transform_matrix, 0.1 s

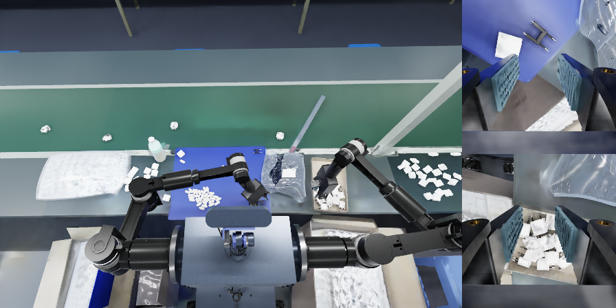R 312 -383 141, 0 0 -100, 99 10 0, 33. L 289 -130 79, 4 -31 -95, 67 -69 25, 40. Camera -124 12 1325, 48 0 -88, -1 -100 -1
right matrix: -0.100 0.995 0.003 0.312 0.995 0.100 0.000 -0.383 -0.001 0.003 -1.000 0.141; gripper: 0.033
left matrix: 0.739 0.673 0.035 0.289 0.648 -0.695 -0.312 -0.130 -0.186 0.253 -0.949 0.079; gripper: 0.040

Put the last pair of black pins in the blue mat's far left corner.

right gripper: 0.034
left matrix: 0.495 0.869 0.008 0.334 0.779 -0.440 -0.446 -0.158 -0.384 0.227 -0.895 0.089; gripper: 0.043
